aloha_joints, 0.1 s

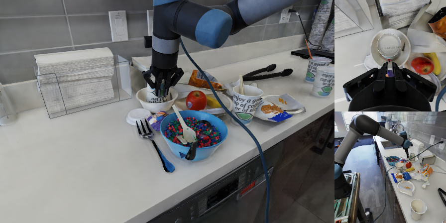R joints -161 -45 75 -132 -98 33, 716 348 90, 25 -6 -97, -26 -97 -1, 15. Camera 194 658 361, 73 -47 -50, -54 -84 0
[-2.816, -0.793, 1.309, -2.306, -1.709, 0.572, 0.18]

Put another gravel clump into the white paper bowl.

[-2.810, -0.819, 1.311, -2.280, -1.710, 0.578, 0.18]
